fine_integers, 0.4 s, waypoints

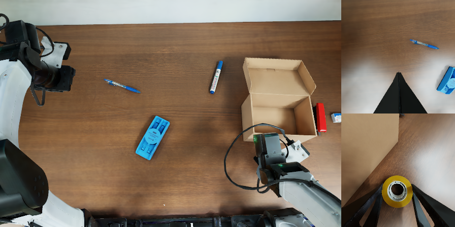R 188 -318 20, 28 -49 -82, -85 -52 3, 54. L 411 324 163, 31 -4 -95, -11 -99 1, 0. Camera 70 29 791, 35 -2 -94, -2 -100 1
18819,-31796,2029,23935,-13245,7231,5434,41133,32359,16259,30710,-1653,4988,0

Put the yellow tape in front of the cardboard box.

18910,-31720,2086,23939,-13330,7246,7494,41116,32315,16290,30712,-1634,5020,0
